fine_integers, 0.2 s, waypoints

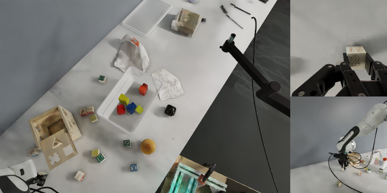R 625 69 34, 1 -2 -100, 98 19 1, 31. Camera 228 -170 845, 16 -34 -93, -91 -42 0
62470,6853,3427,19859,24095,-144,3082

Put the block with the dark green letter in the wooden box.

63393,5701,10772,19686,24541,119,40
